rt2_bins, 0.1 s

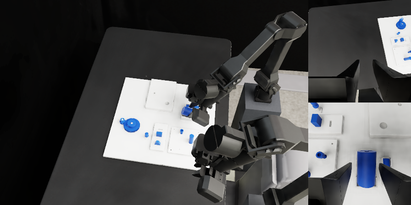R 285 -102 48, 52 -2 -85, -4 -100 0, 45. L 265 270 294, 56 -7 -83, -14 -99 -1, 22. Camera 321 694 1096, 8 -61 -79, -99 -13 0

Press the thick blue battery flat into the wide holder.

0 128 128 127 128 128 128 122 128 128 128 128 128 128 192
